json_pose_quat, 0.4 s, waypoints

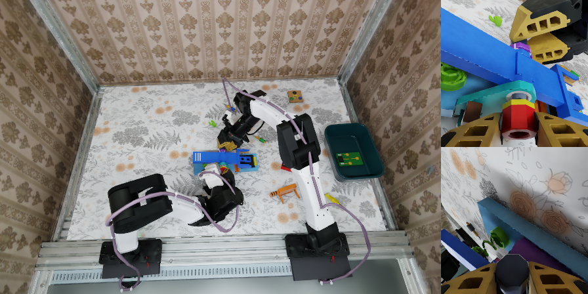R 359 -9 65, -35 66 -67, 1 -71 -71, 21. L 254 -7 65, 92 -13 -36, 5 -89 45, 24. Camera -138 -9 939, 49 1 -87, -3 -100 -2
{"right": {"position": [0.359, -0.009, 0.065], "rotation": [0.376, -0.910, -0.072, 0.162], "gripper": 0.021}, "left": {"position": [0.254, -0.007, 0.065], "rotation": [0.179, 0.811, 0.149, 0.537], "gripper": 0.024}}

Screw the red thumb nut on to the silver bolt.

{"right": {"rotation": [0.376, -0.910, -0.073, 0.162], "gripper": 0.018}, "left": {"position": [0.251, 0.005, 0.062], "rotation": [0.025, 0.839, 0.045, 0.542], "gripper": 0.011}}
